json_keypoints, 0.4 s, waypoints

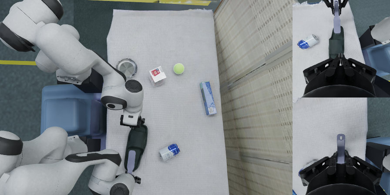R 330 -376 120, 2 -1 -100, -99 11 -3, 24. L 348 -112 165, -8 -43 -90, -99 16 1, 1. Camera 426 -173 1243, 0 19 -98, 100 -1 -1
{"right": {"points": [326.9, -374.7, 240.0, 351.7, -378.7, 120.7, 308.0, -374.0, 119.5]}, "left": {"points": [357.5, -59.9, 272.3, 338.0, -110.3, 164.6, 358.9, -113.6, 164.5]}}

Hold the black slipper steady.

{"right": {"points": [329.7, -380.2, 199.7, 338.8, -382.9, 79.6, 319.0, -379.7, 79.7]}, "left": {"points": [382.3, -126.8, 213.8, 361.6, -184.2, 110.0, 382.1, -187.7, 109.9]}}
